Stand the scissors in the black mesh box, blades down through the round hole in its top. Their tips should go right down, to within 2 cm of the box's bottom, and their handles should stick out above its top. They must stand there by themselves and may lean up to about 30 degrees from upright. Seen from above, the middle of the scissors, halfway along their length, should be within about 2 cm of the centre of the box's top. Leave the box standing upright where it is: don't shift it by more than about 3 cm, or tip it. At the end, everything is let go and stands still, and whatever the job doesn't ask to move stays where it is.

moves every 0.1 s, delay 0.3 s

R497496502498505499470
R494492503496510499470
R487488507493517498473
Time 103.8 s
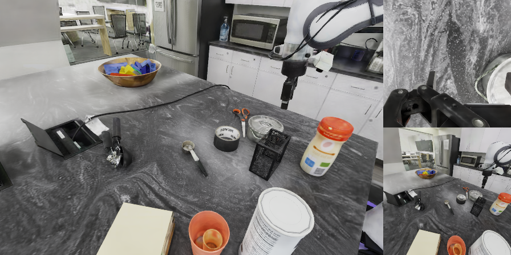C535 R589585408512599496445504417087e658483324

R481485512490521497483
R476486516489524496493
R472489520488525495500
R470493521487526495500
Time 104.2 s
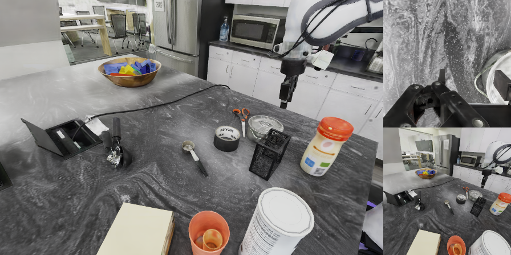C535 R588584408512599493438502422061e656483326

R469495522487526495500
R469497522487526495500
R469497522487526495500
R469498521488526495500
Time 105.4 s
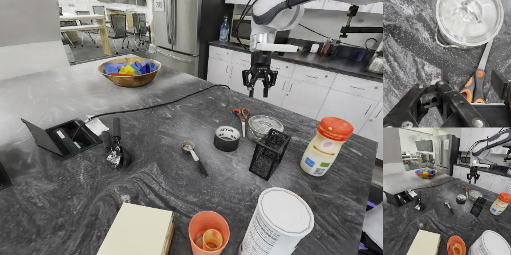C535 R566584421502590456401494485057e627494353

R486502507493514497500
R488501506494512498500
R491500505495510499500
R492500504494509499500
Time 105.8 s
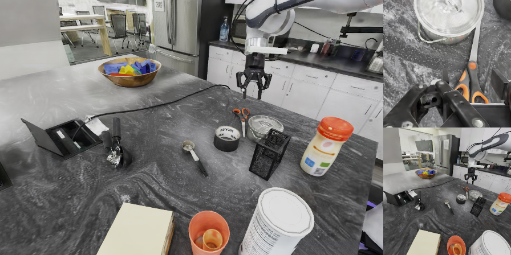C535 R561587424497586450400497501057e623498359

R493500504494510499500
R493501504494511498500
R494501503494510498500
R496499502495507499500
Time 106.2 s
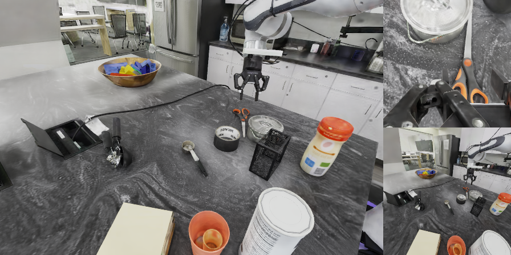C535 R559589426493585447401498510057e621500362

R496496501496505500500
R497494501497503500500
R497493500498503500500
R497492500498502500500
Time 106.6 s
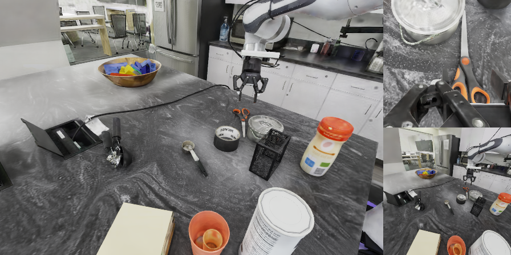C535 R558592426490583445401500517057e620502363

R498494500
R499496501
hold
hold
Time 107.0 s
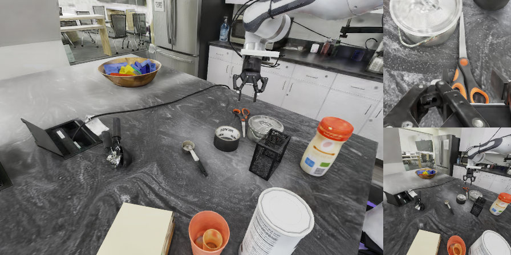C535 R557590426489582444402500519057e620502364

hold
hold
hold
hold
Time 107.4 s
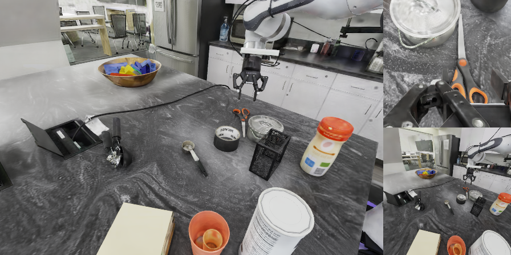C535 R557590427489582444402500520057e620502364

hold
R499508493
R497517488
R497528485
R496535486
R496537489
R497533491
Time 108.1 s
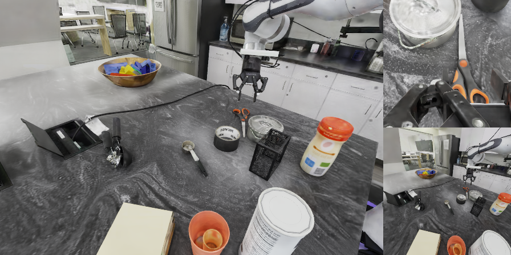C535 R557591426489581443402501519057e620503364

R498527494502499502500
R498522496503499502500
R498519498503498502500
R498517498503498503500
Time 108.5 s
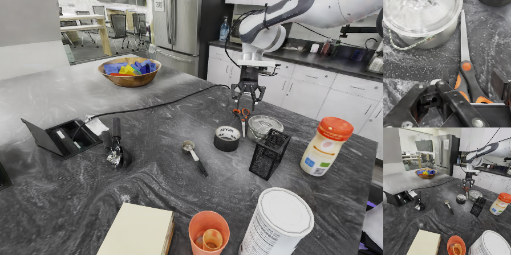C535 R557601422490581442402503520057e618504364

R498516498503498503500
R499514499503498503500
R499514499503498503500
R499514499503499503500
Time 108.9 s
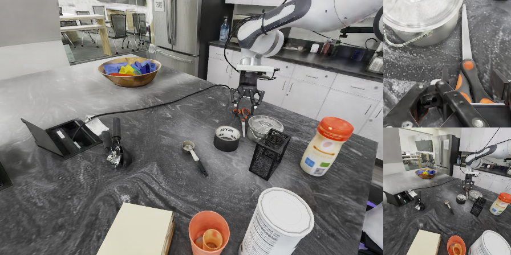C535 R556604422490581442402503520057e617504365

R498513499503499502500
R498511499503499502500
R498509499503498502500
R498508499503498503500
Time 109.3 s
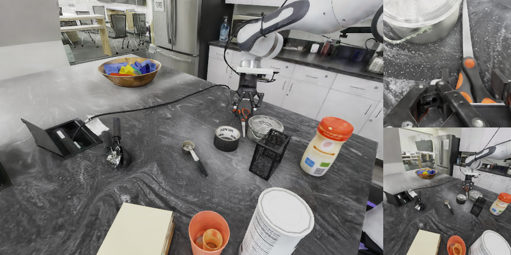C535 R557606422490581442402503520057e617505365

R498507499503498503500
R499506499503498503500
R499505498502499502500
R500502497
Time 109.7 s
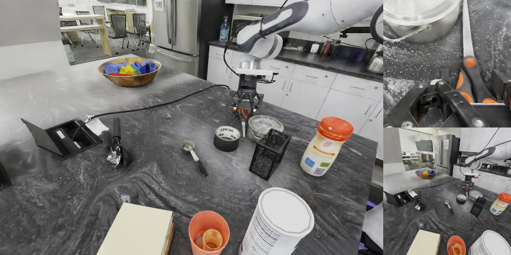C535 R556608422490581442402503520057e617505365

R501500497
R501499497
R501499497
R501499498
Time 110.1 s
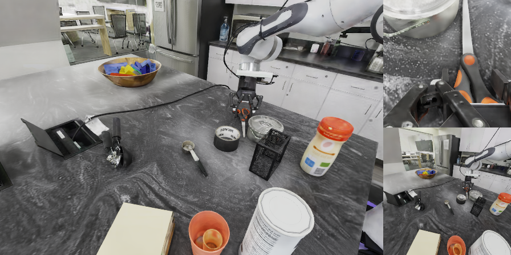C535 R556609422489582443402501519057e617505365

hold
hold
hold
hold
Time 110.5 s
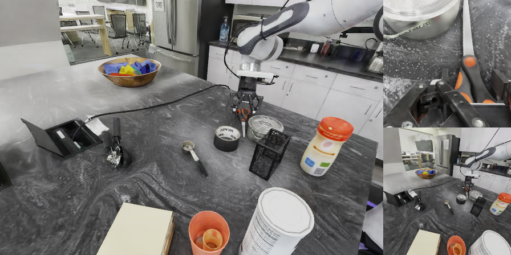C535 R556609422489582443402500519057e617504364

R500499501500500500460
R500499501500500500460
R500500501500500500460
R501501500500500499460
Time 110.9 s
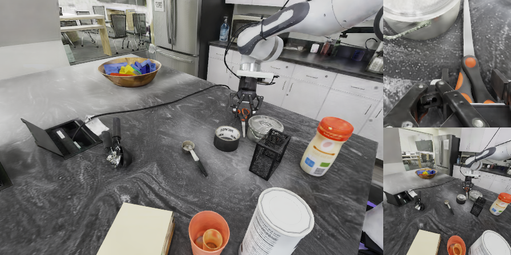C535 R556609421489582443402500519056e617504364

R501502500500500499464
R501502500500500499464
R501502500500500499464
R501502500
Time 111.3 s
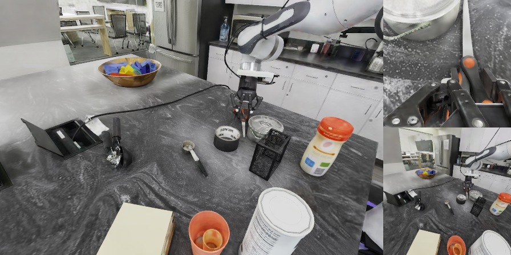C535 R556608422489582444402500519035e617504364

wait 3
R501496500
R501490500
R501478500
R501466500
R501453500
R502443500
R503444500
R505450501
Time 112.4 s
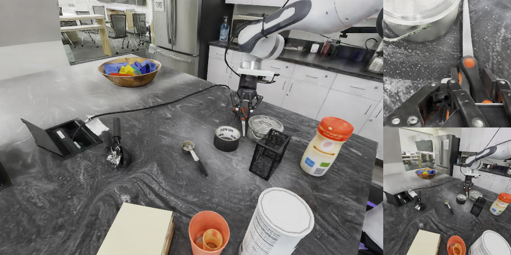C535 R556606422488582444402499519035e618503364

R506465501
R506478501
R506487501
R506490501499499497490
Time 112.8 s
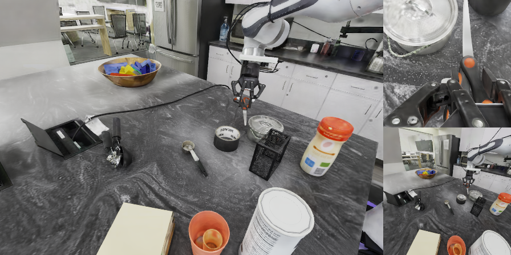C535 R555593421487582444402498520035e621500361

R504491502
R502494503
R501497503
R500500502
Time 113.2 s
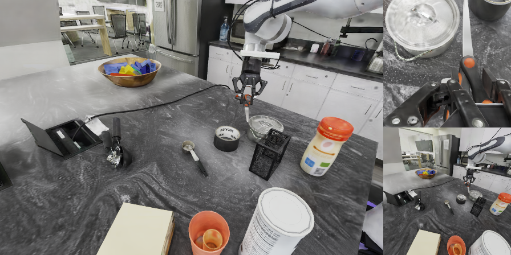C535 R556590421489582444402500519035e621500361

hold
R499502501
R499502501
R499502501
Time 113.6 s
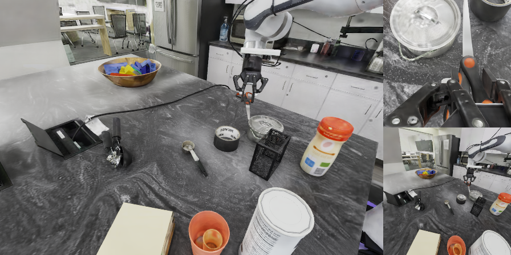C535 R556588422490582444402501519035e621500361

hold
hold
hold
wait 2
R500491497505501500490
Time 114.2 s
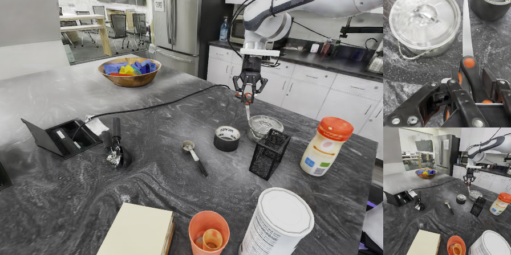C535 R556589422490582444402501519035e621500360

R501483495510502499490
R502471485518503497490
R503461474524505497490
R505457461527505497490
R509457451527505498490
R513462446527505499490
R515468445527505500490
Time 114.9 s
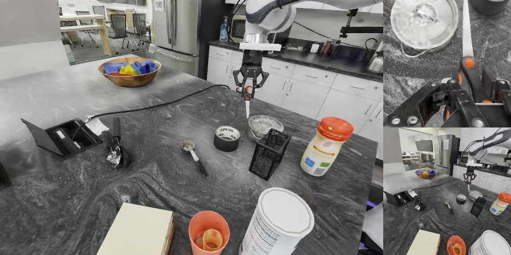C535 R556582422494590457402503521035e625495353

R515472445527505500490
R515475445527505500490
R514476446527504500490
R513477447528504500490
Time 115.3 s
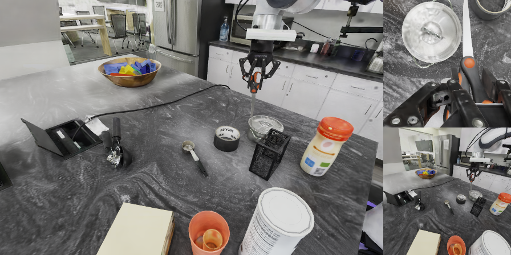C535 R557567408498599486404502527035e643485334

R513478448528503500490
R512478449528503500490
R512480452527503500490
R512481454526503500490
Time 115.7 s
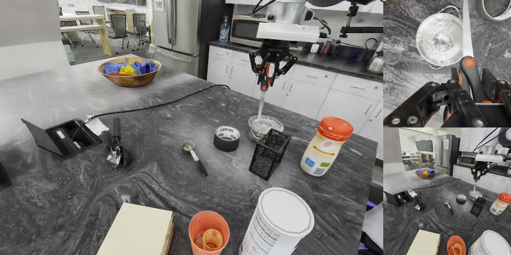C535 R560557394503599512405499532035e658484320

R512489465519501500490
R514490466519502498490
R515490466519502497490
R512492471517501498490
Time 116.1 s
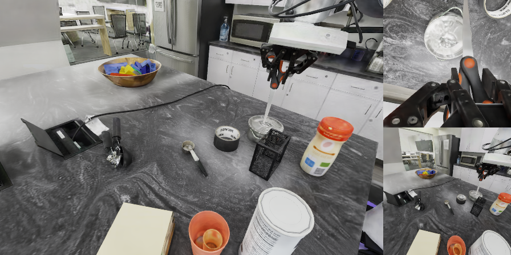C535 R561550380506593537406492534035e668486309

R511494470516501498490
R512496474514501498490
R511498476513501498490
R510499479512500498490
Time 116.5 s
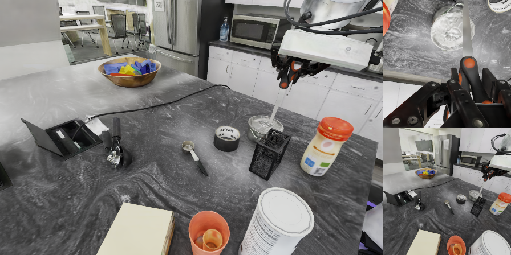C535 R563546372509586550407490535035e672488304

R509501484510500498490
R508503487509500498490
R508505490508500499490
R507506491508499499490
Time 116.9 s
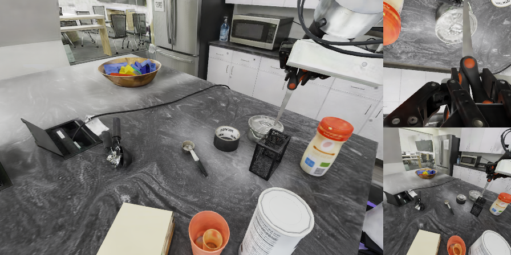C535 R564544365512579560408487536035e674489300

R507506491507499498490
R508506491507499498490
R508506491507499498490
R507505495506499499490
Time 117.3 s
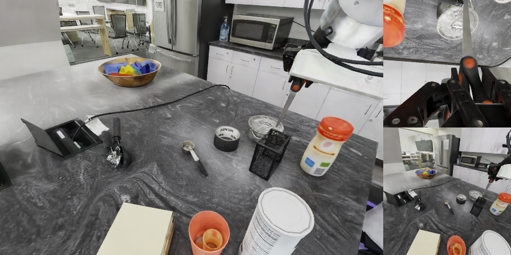C535 R565543362514575565408486537035e674490298

R506505498504499499490
R506505500503499499490
R506504501
R505505501
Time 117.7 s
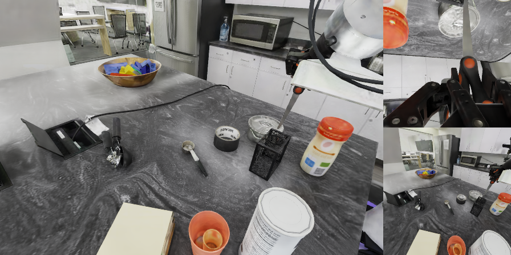C535 R565544359515572568408485537035e674490297

R505505501
R504504500
R503502500
hold
hold
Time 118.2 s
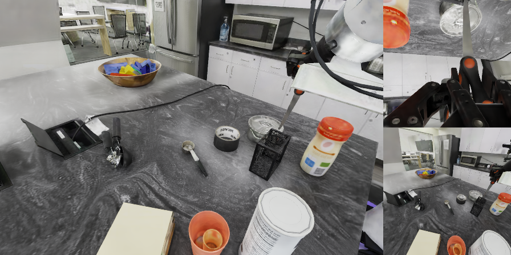C535 R566545359516570569408485536035e675491297

R497500501
R496501501
R496501501
R497501501
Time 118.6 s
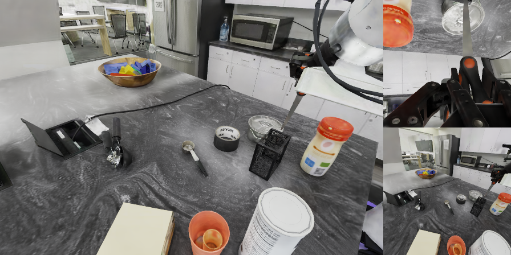C535 R568545359516569570408485536035e676491296

R498501501
hold
hold
hold
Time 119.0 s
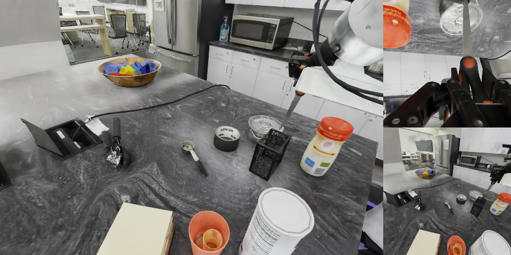C535 R567545359515570570408484536035e676491296

R498508496
R496516491
R494526490
R493534490
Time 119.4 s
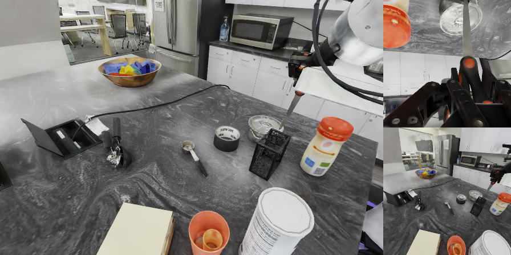C535 R567545359515570570408484535035e676491296

R492543490
R491548491499502502490
R492541492499502502490
R493539493499503502490
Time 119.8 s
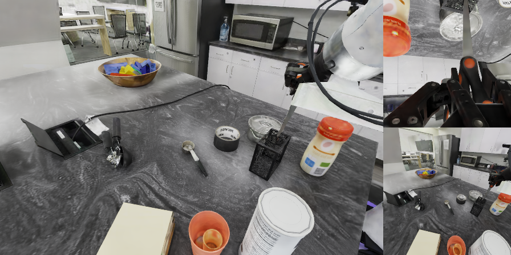C535 R565551357514569571407486533035e674491296

R493535493499503502490
R493533493499503502490
R494524495499503502490
R494521496500503502490
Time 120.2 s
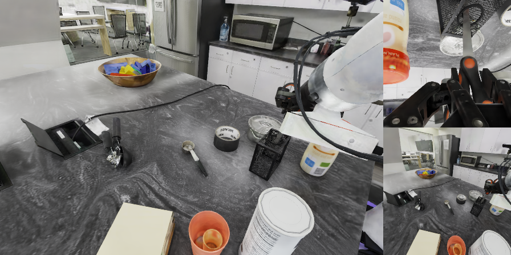C535 R563564355514570570407486533035e670490297

R495518496500502502490
R495517496
R496516496
R496513497501502502490
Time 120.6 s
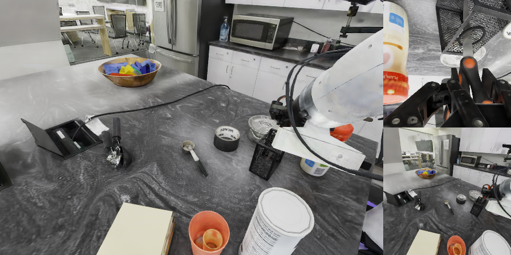C535 R562570355515570570407486533035e667489298

R496512498501503502490
R496511498501503502490
R496512498501503502490
R496512497
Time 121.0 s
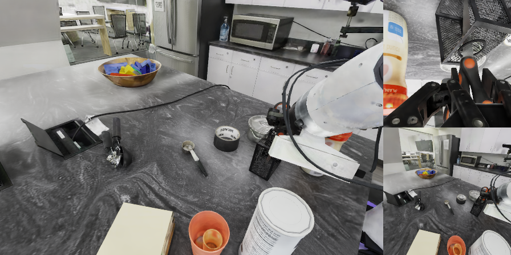C535 R561575354514570570407486533035e665488298

R497509497
R498506498
R498503498
R498502499
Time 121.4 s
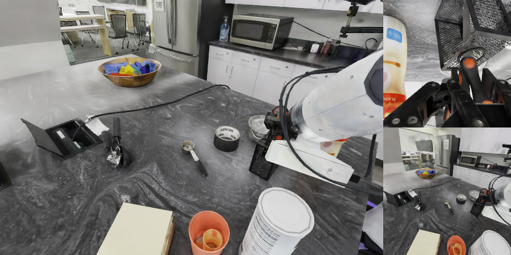C535 R561577354515570570407486534035e664488299

R498502499
R499502499
R499502498
R499502498
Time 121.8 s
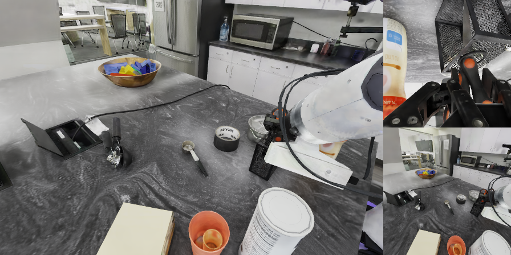C535 R561578353515570570407486534035e663487299

R499502498
hold
hold
hold
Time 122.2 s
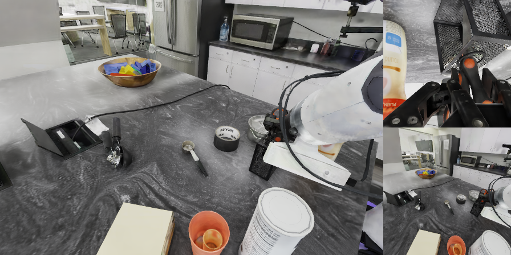C535 R560578353514570570408484535035e663487299

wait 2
R500501499499500499534
R500501499499500499534
R500501499499500499534
R500500499499500500526
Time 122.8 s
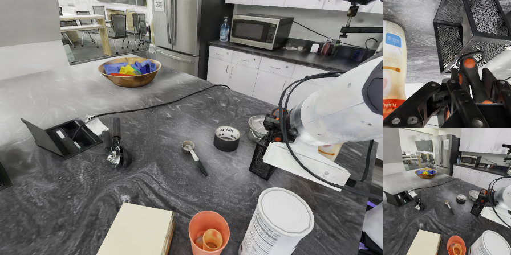C535 R560578353514570570408484535035e662487299

R500497500500500500517
R500495500500500500508
R501495501
R502496501
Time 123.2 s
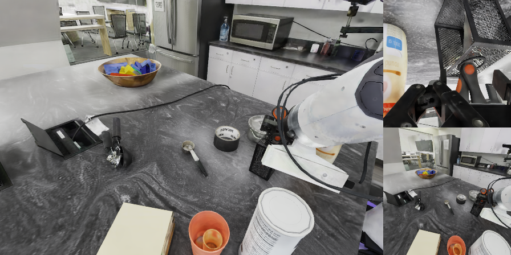C535 R560579353515570570408485535065e661487300

R503497501
R504498501
R504498501
R504498501
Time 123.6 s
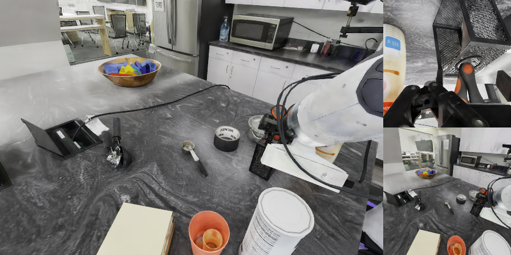C535 R559579353515570569408485535069e661487300

R503498501
R501490493
R499483486
R496469473
R493458462
R492448458
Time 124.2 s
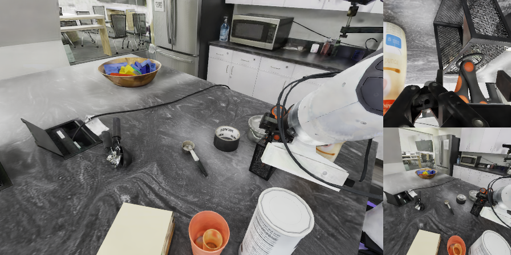C535 R560577353515570570408485536069e662487300

R492443458
R494460470
R496479482
R498495491
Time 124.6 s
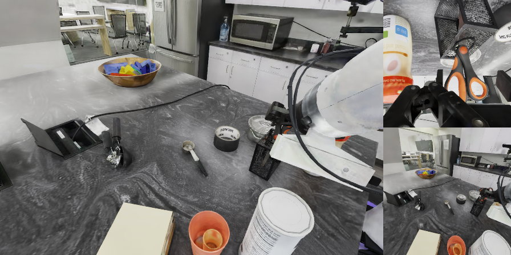C535 R558565344515569571408484535069e664488299

R499504496
R499505496
R498505497
R498503498
